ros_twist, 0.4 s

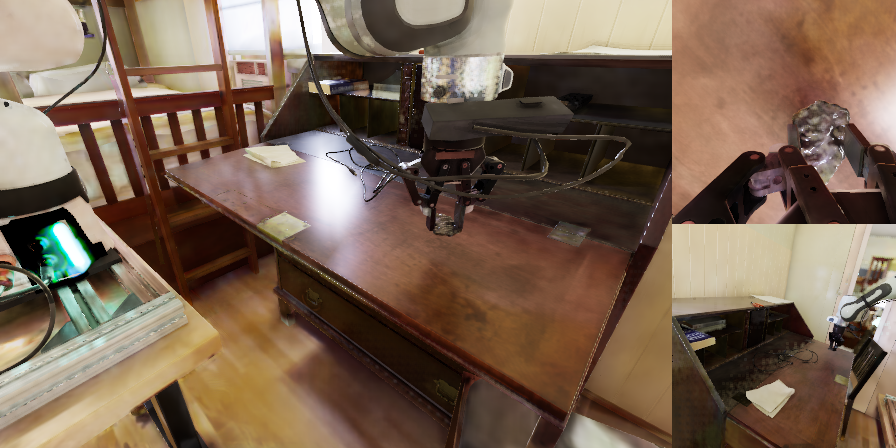R 382 -476 44, 3 -4 -100, -68 73 -5, 37. Camera -38 -641 274, 65 59 -48, 66 -75 -2

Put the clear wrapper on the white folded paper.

twist: {linear: {x: 0.001, y: 0.000, z: -0.004}, angular: {x: 0.00, y: 0.00, z: 0.00}}
gripper: {position: 0.000}
